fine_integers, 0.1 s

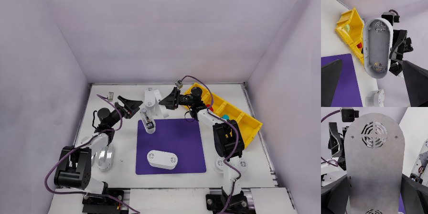R 445 29 213, 13 99 -1, 37 -5 -93, 70. L 417 153 230, 79 -62 -1, -20 -28 94, 93. Camera -83 6 989, 55 3 -84, 4 -100 -1
44524,2910,21273,-15791,-1973,-4003,7007,41746,15302,23031,16045,4604,9705,9315

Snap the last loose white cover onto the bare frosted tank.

41935,-1043,20983,-16845,-4417,-4369,2984,42431,15031,20708,18609,5352,10382,9446
